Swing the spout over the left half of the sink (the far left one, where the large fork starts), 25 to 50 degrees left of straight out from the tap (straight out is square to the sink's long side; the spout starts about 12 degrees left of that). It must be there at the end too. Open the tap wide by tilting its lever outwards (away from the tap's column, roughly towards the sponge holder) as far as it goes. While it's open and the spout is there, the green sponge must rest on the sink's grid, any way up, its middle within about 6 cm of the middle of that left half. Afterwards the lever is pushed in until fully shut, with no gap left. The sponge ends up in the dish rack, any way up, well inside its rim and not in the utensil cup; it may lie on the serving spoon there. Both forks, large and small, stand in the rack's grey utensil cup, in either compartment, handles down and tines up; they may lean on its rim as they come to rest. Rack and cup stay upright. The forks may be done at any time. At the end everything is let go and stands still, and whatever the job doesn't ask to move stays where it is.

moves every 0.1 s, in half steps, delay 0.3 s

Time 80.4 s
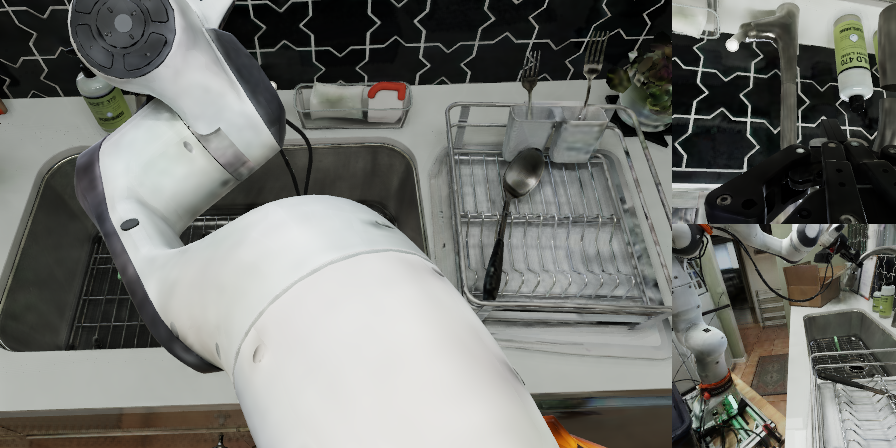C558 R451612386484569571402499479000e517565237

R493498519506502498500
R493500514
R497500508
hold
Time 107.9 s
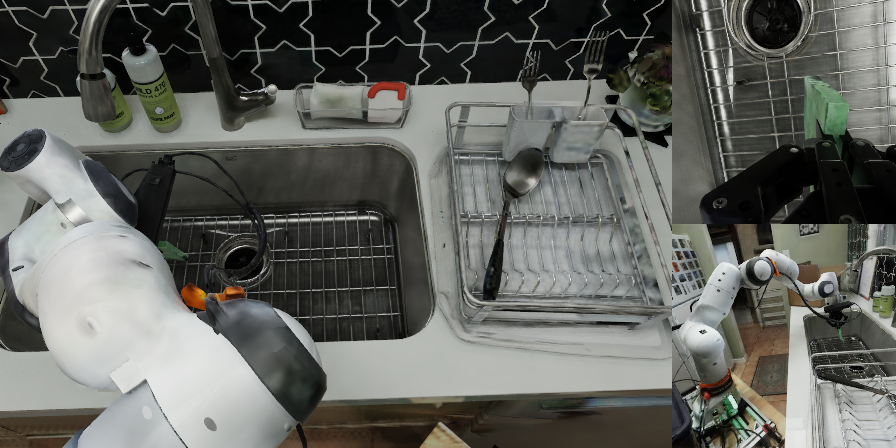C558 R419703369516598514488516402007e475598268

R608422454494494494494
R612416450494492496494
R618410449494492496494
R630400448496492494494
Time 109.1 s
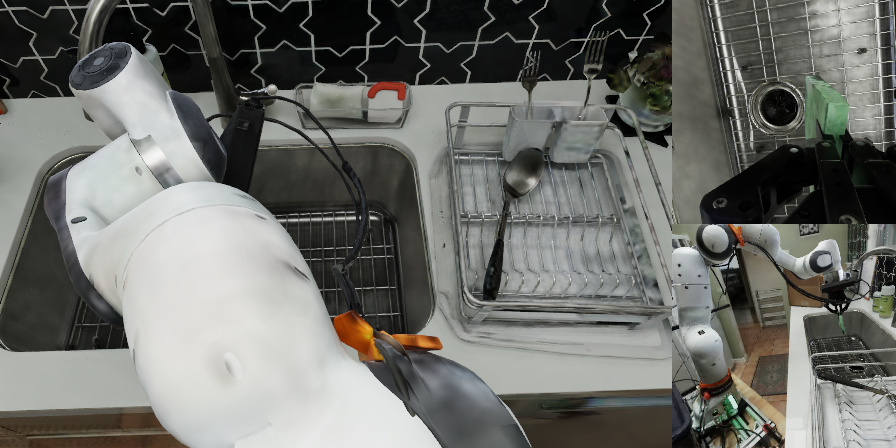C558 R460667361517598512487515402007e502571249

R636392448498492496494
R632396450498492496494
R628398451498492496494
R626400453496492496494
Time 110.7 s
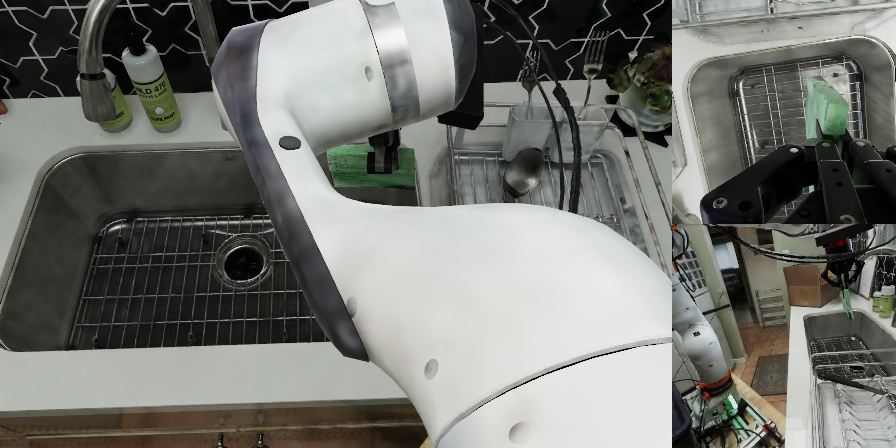C558 R520626353516598512487514402006e528564226

R598516477498492496494
R580514480500492496494
R581516484502492496494
R583518484502492496494
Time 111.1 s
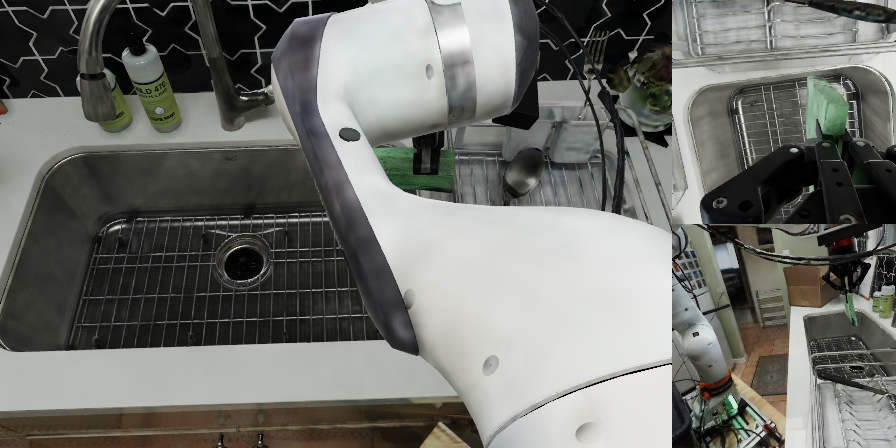C558 R533626352517598510487513402007e530564225

R593522485502492496494
R575518486502492496494
R577520486502492496494
R581520486502490496494
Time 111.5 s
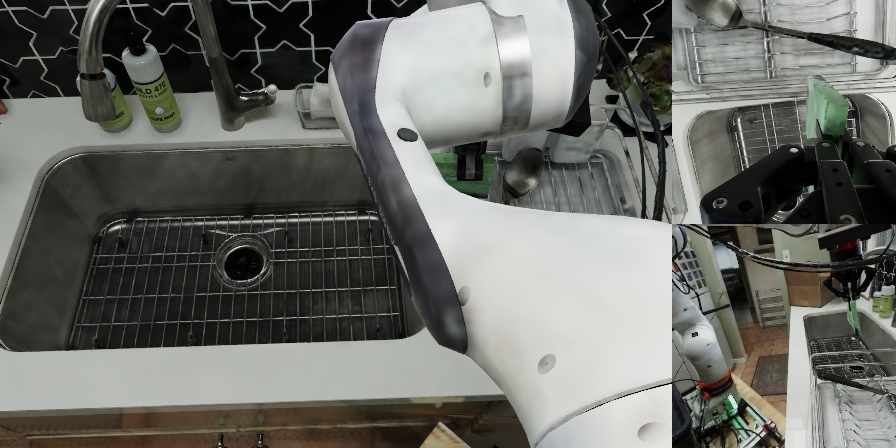C558 R546629351517598510486513402007e532564224

R593522487500490496494
R577518488500492496494
R579520490500492496494
R581522492500492494494
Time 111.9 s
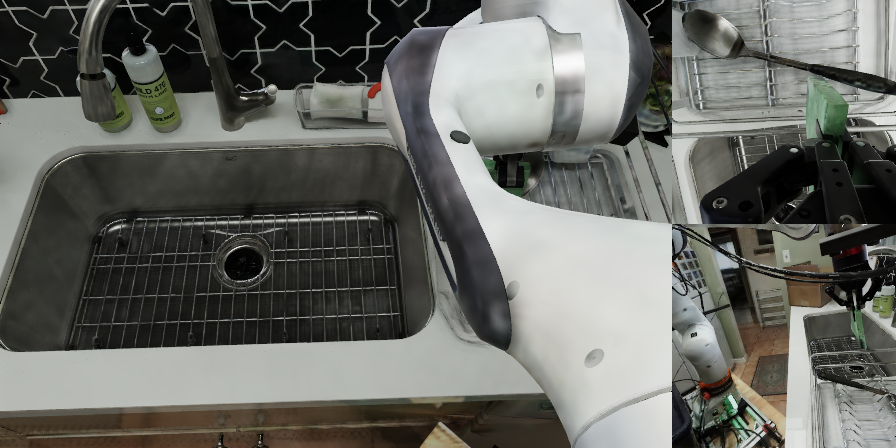C558 R558631350516598511487513402007e534564224

R591526493500492494494
R575524494500492496494
R577524494500492496494
R571524495500492496494
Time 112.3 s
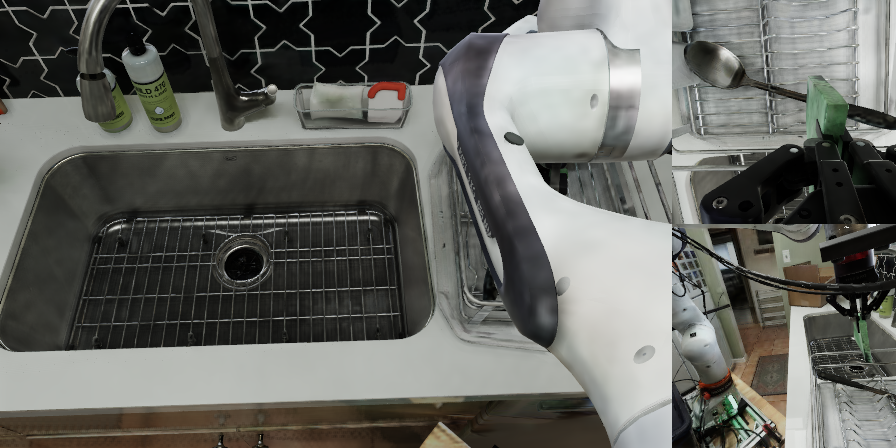C558 R569633349517598511487514402007e535564224

R568524497498494498494
R560522499498494498494
R550518500498494500494
R542512503500494498494
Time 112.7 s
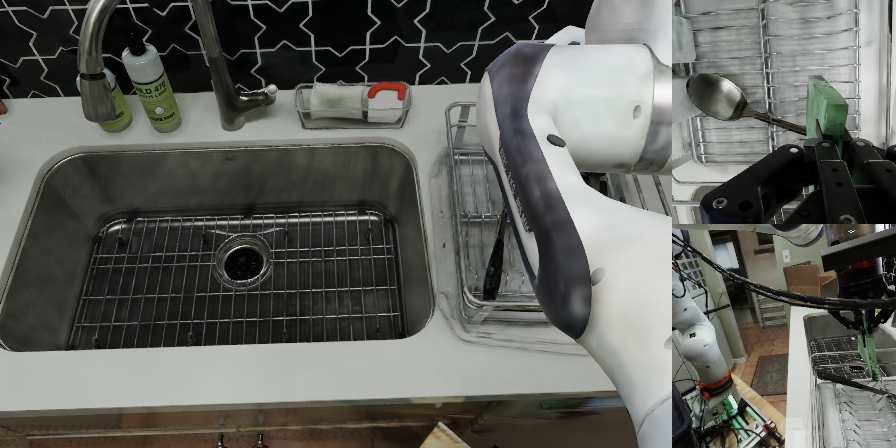C558 R579635349518598512488514402007e535565225

R538508503500494498494
R532506502500494498494
R528506502500494500494
R528506502500494500494
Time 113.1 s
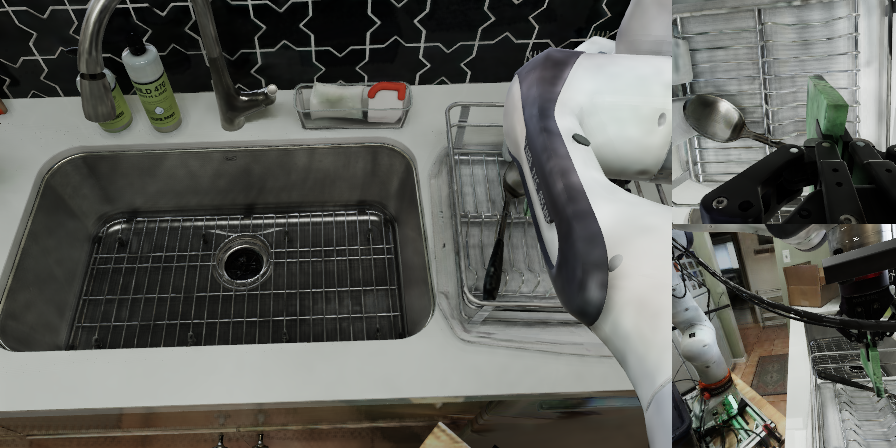C558 R585638348518598511488514402007e535565227

R528506502498494500494
R528506502498494498494
R522504504498494498494
R516502503500494498494
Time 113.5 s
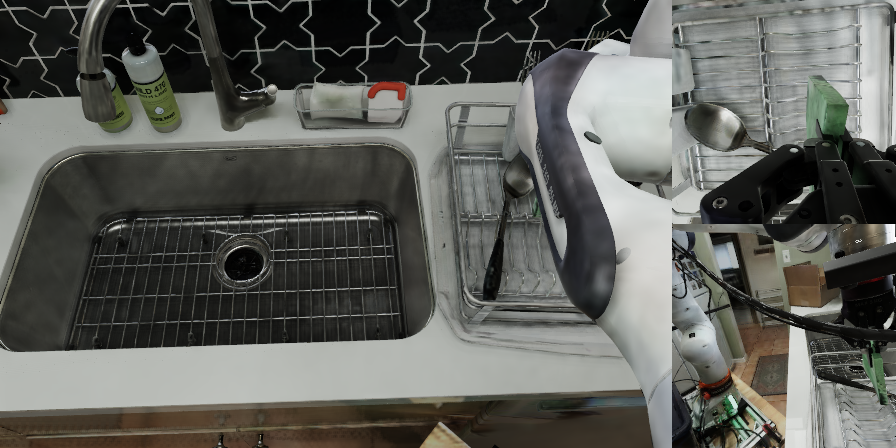C558 R588638348518598512488514402007e534565228

R510502503500494500494
R510502501500494500494
R510502501
R510502501
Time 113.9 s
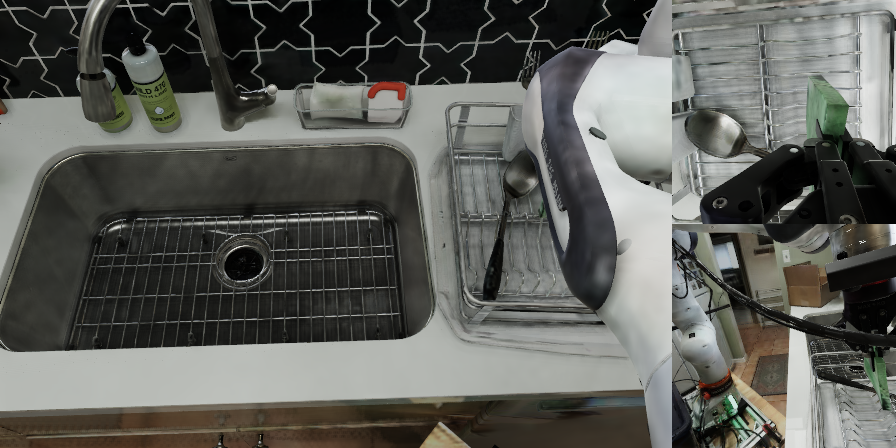C558 R590639349518598511488514402007e534565229

R508502501
R504502500
hold
hold
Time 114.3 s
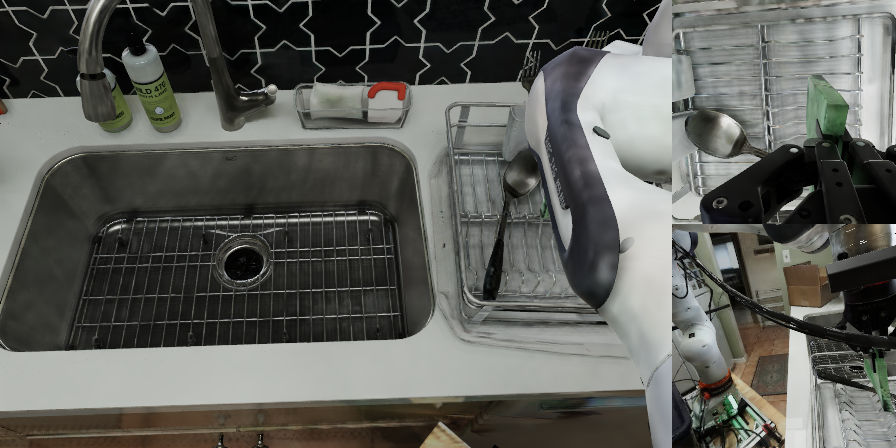C558 R591639348518598512490514401006e534565230

hold
hold
hold
R502528500
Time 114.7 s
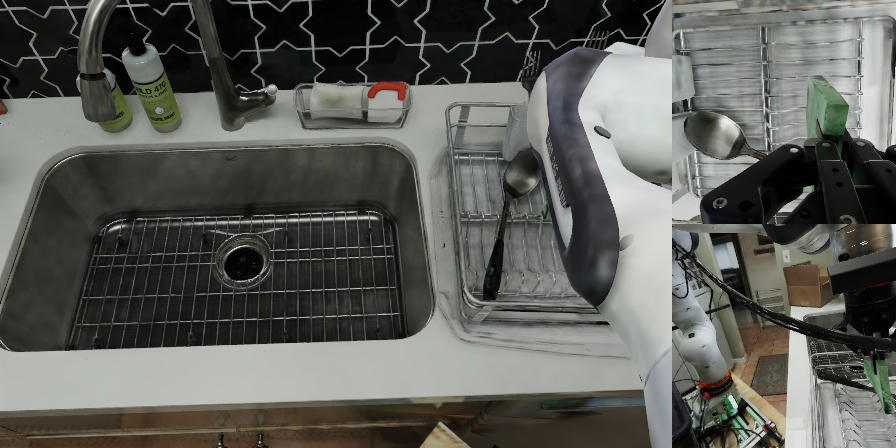C558 R591639349518598512491514401006e534565231

R508558503
R508564501
R512582497
R512588497
R512588495
R508570495
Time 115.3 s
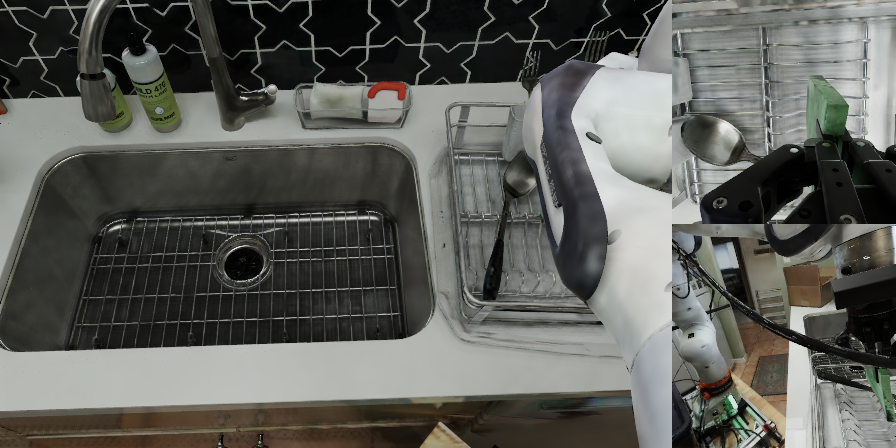C558 R592646350518598512490514401006e533565233

R502560494
R498550494
R496546494
R496540494
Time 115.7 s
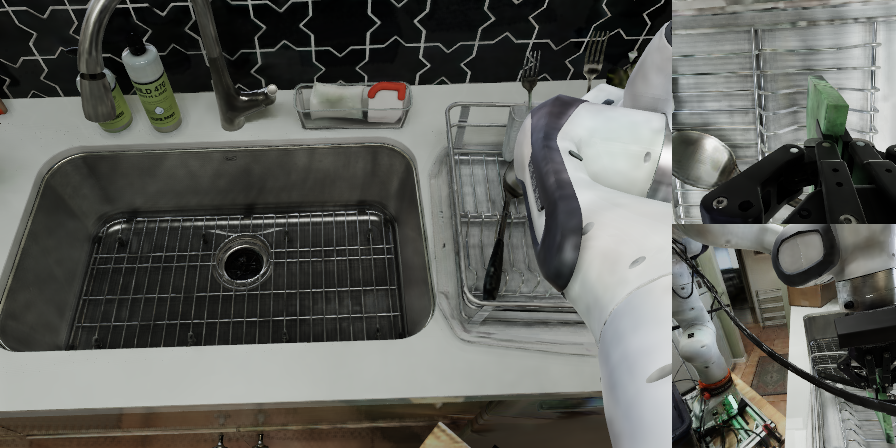C558 R594656350519598511490513401006e531566237

R496536494
R496532494
R496530494
R497528492
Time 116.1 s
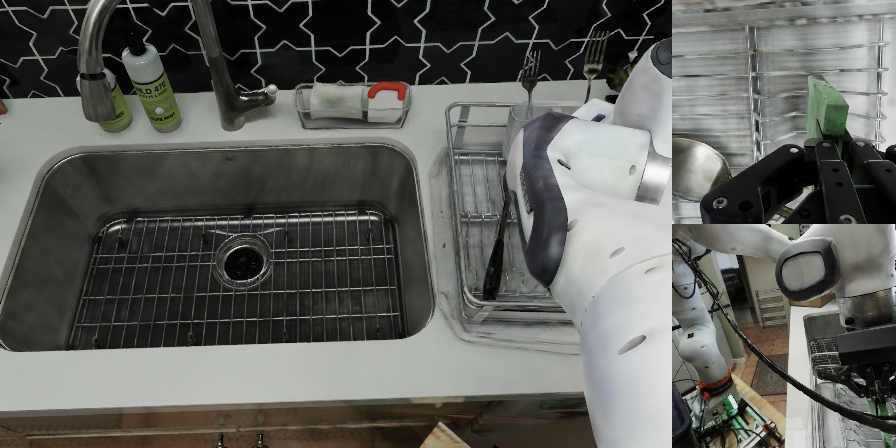C558 R595662350519598511490513401006e530566240

R495528492
R495526492
R494520494
R494514494
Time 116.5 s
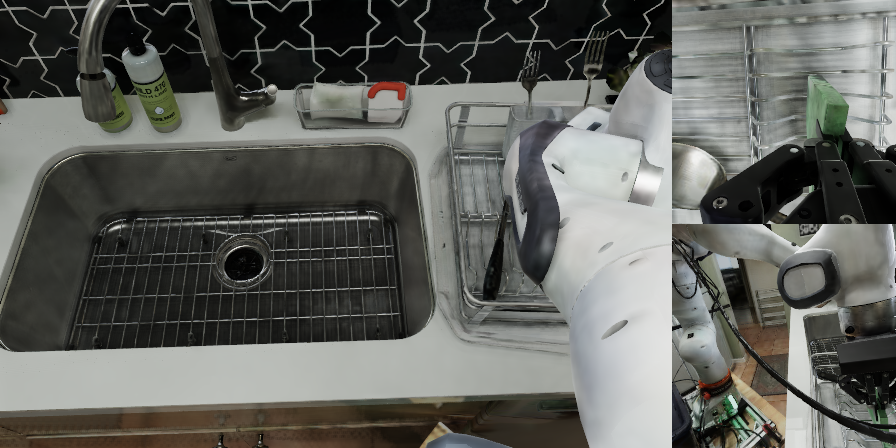C558 R595665350519598511490513401006e530566241

R494510494
R494508494
R494506494
R494506494
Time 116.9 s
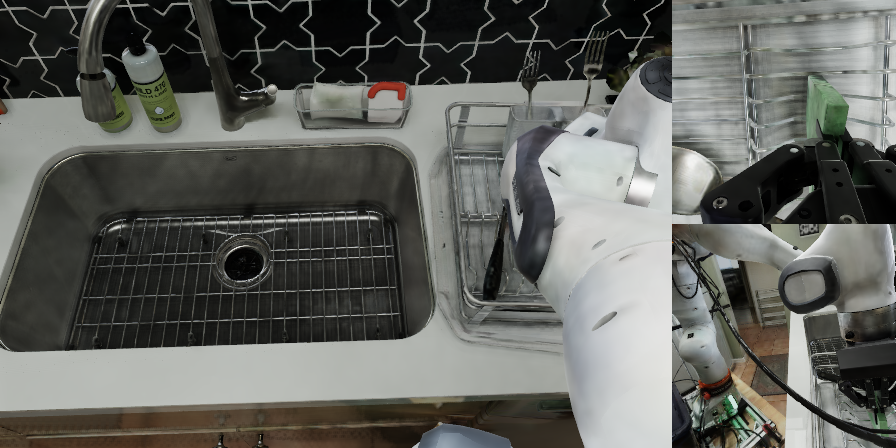C558 R595666350519598511490513401006e529567242

R492506493500498502539
R492504495500498502539
R492502497502500502537
R492498499502500500529
R492498497502500500520
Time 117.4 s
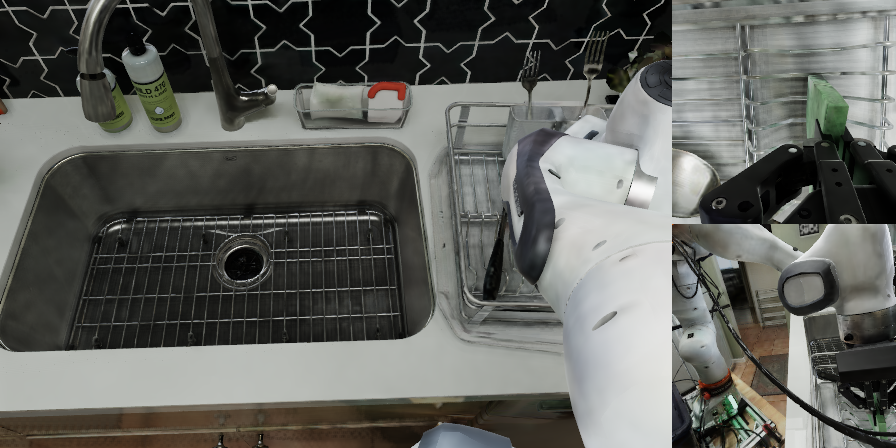C558 R595667349519598511491513401016e529567242

R494496498500500500512
R496496496
R500496496
R500498496
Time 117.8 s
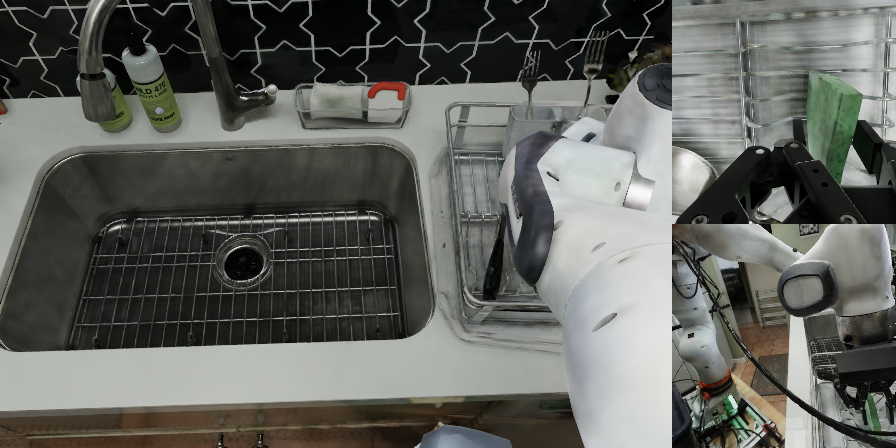C558 R594668349518598512491514401045e529566242

R502500496
hold
hold
hold
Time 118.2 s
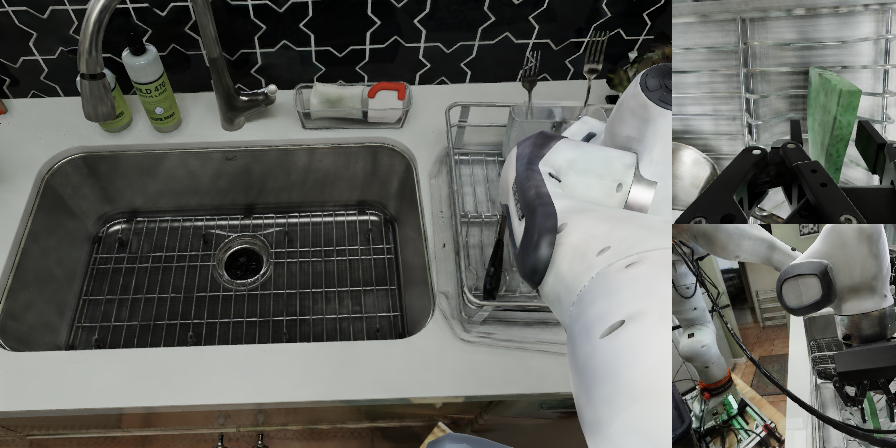C558 R594667349518598512491514401045e530566241

hold
hold
hold
hold
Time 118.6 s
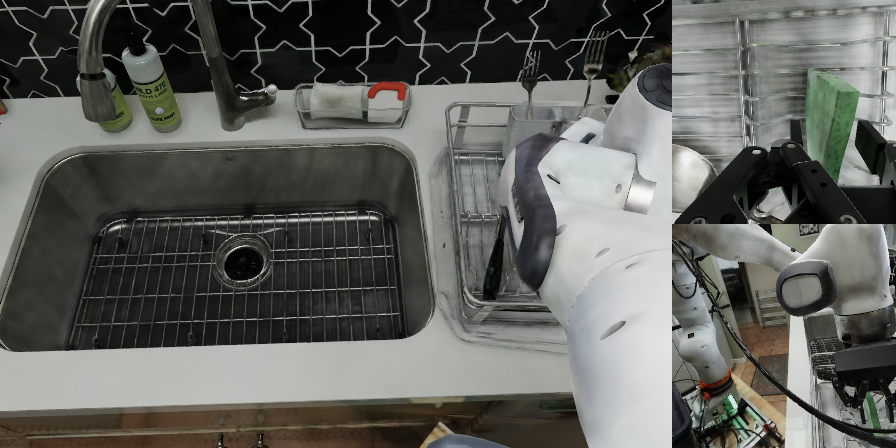C558 R594667349519598512491514401045e530566241

hold
R500464500
R500430500
R498384496500500502508
R499352492502500502508
R496336480502500504529
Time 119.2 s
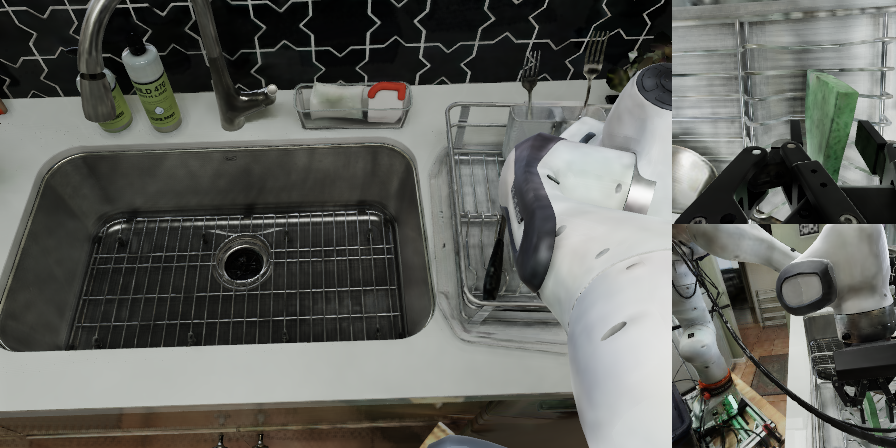C558 R594665349519597511491513401045e531566239

R494334467502500504522
R493358465502500502533
R490384469500500502524
R491430481500500500515
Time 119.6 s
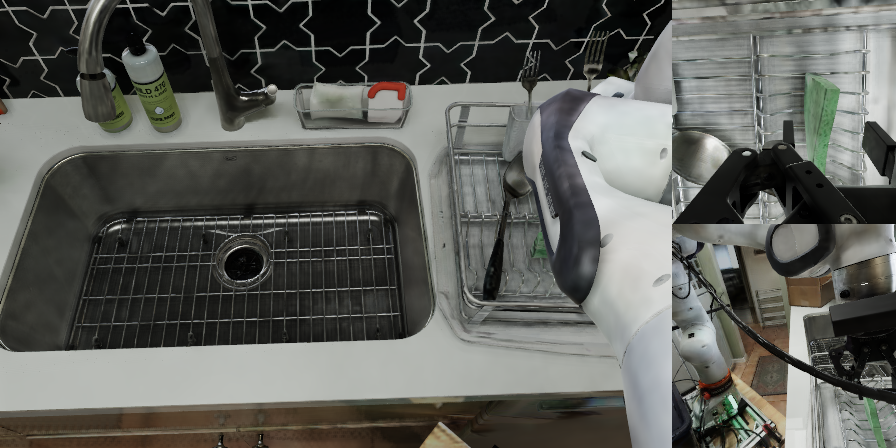C558 R595644347519598511490513401064e534565231

R493464491498500500507
R496486500
R496496502
R498496504
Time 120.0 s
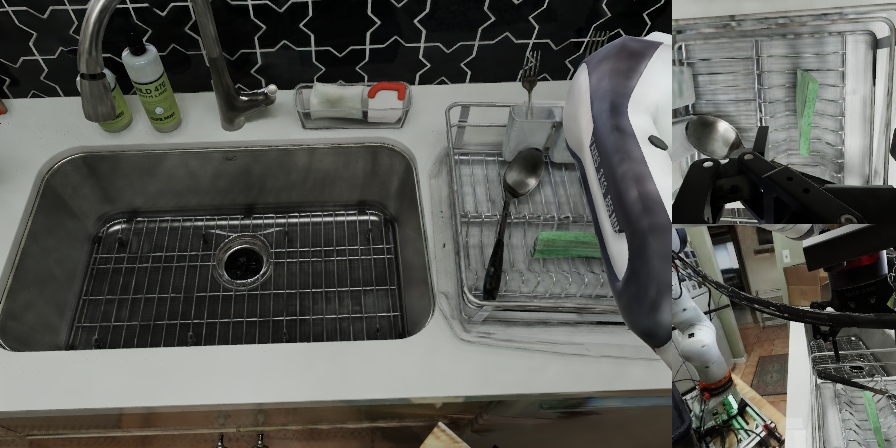C558 R594630342517598513490515402088e537565223

R498496504
R500496504
R504496504
R504496504
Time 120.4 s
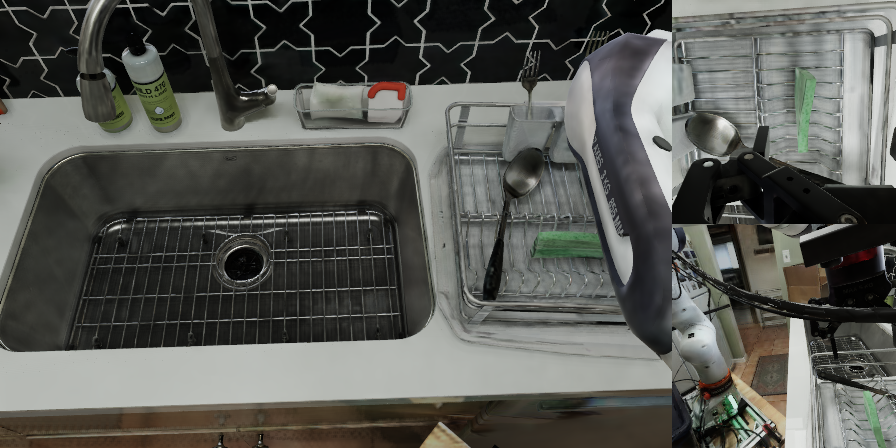C558 R594630342517598513491515402088e537565222

R504498502
hold
hold
hold
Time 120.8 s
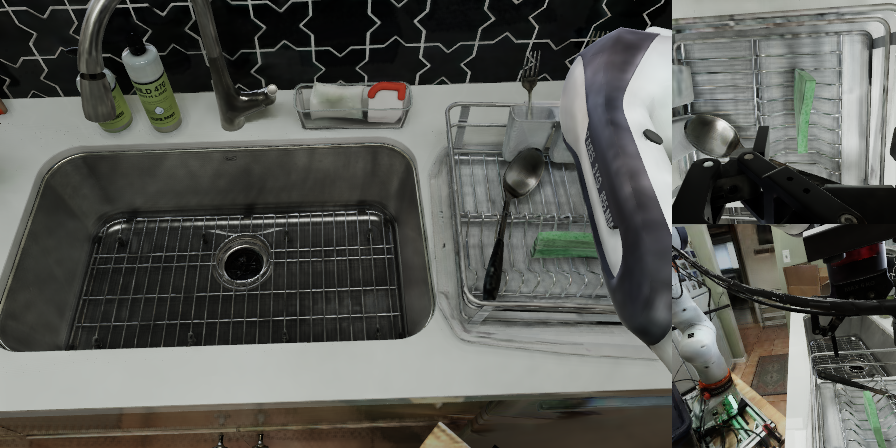C558 R594630343519598511490513401088e536565224

hold
R496500500
R496500500
R496500500
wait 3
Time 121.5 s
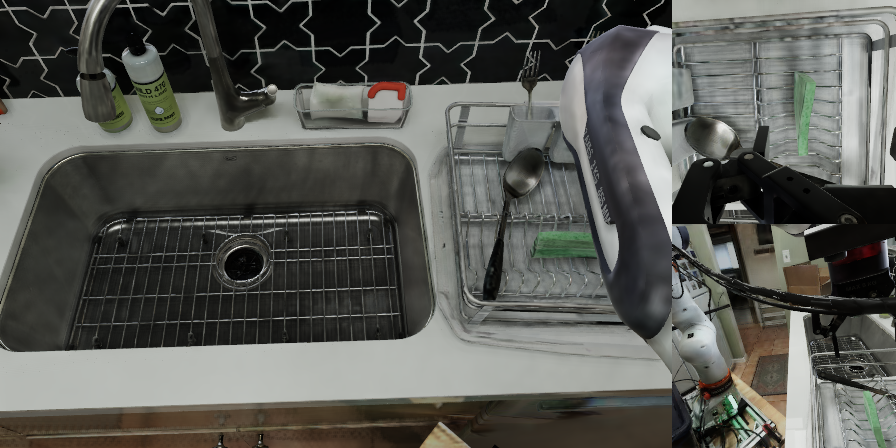C558 R594630343519598511490513401088e536565224

hold
hold
hold
hold
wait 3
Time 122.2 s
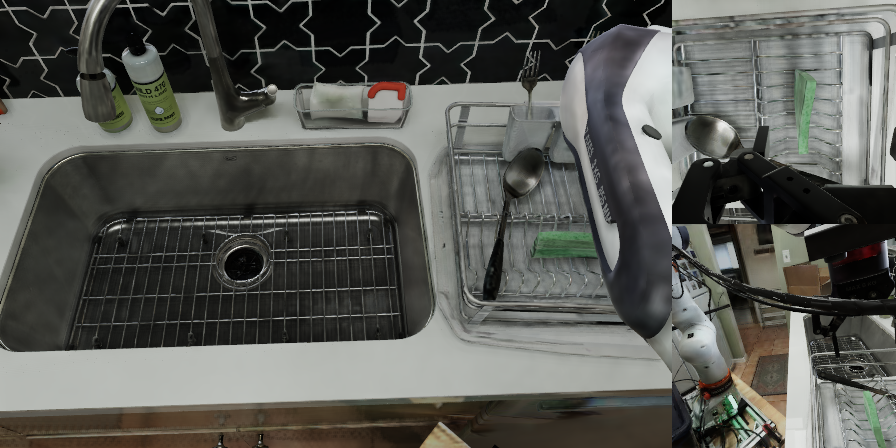C558 R594630343518598511490513401088e536565224

hold
hold
hold
hold
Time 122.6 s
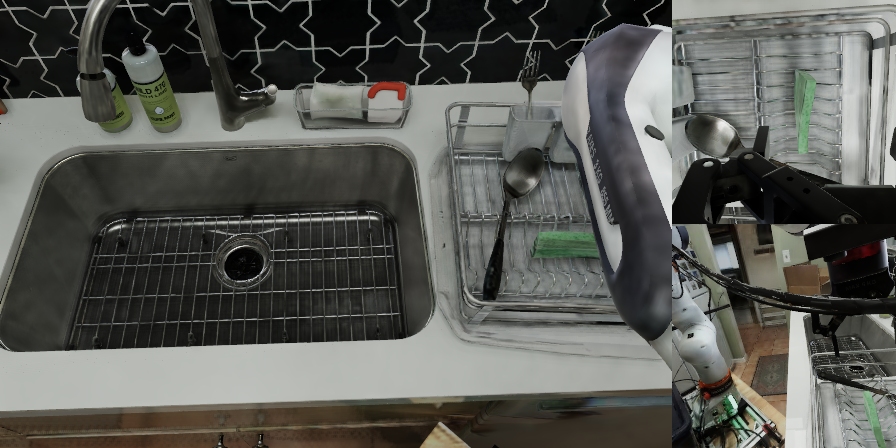C558 R594629343518598512490514401088e536565224

done
